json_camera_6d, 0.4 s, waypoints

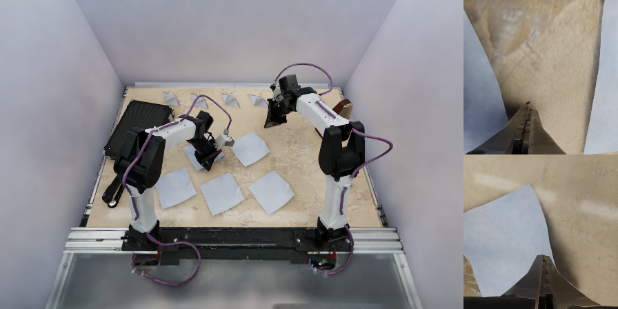R 148 -128 943, -39 12 91, 92 7 38, 0. L -96 52 927, 39 57 73, 41 60 -69, 0. Camera 856, 0 -48 -88
{"right": {"position": [0.148, -0.128, 0.943], "rotation": [0.016, -0.990, 0.137, 0.921, 0.068, 0.385], "gripper": 0.000}, "left": {"position": [-0.096, 0.052, 0.927], "rotation": [0.823, -0.568, 0.002, 0.414, 0.597, -0.687], "gripper": 0.000}}

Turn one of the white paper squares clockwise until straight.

{"right": {"position": [0.147, -0.127, 0.944], "rotation": [0.016, -0.991, 0.136, 0.921, 0.068, 0.383], "gripper": 0.000}, "left": {"position": [-0.128, 0.039, 0.939], "rotation": [0.906, -0.421, -0.033, 0.264, 0.625, -0.735], "gripper": 0.000}}
